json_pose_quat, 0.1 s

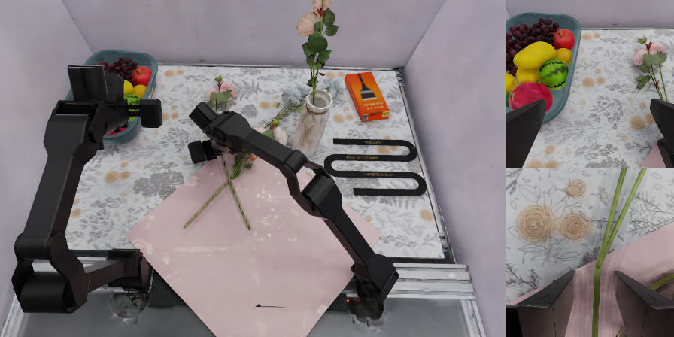R 380 116 36, 32 18 -93, 37 -93 -5, 30. L 358 311 267, 75 1 -66, 2 -100 0, 86. Camera -94 11 845, 46 0 -89, 3 -100 1
{"right": {"position": [0.380, 0.116, 0.036], "rotation": [0.058, -0.965, -0.182, -0.178], "gripper": 0.030}, "left": {"position": [0.358, 0.311, 0.267], "rotation": [0.005, -0.912, -0.006, -0.411], "gripper": 0.086}}

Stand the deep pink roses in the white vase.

{"right": {"position": [0.380, 0.115, 0.036], "rotation": [0.054, -0.966, -0.183, -0.177], "gripper": 0.000}}
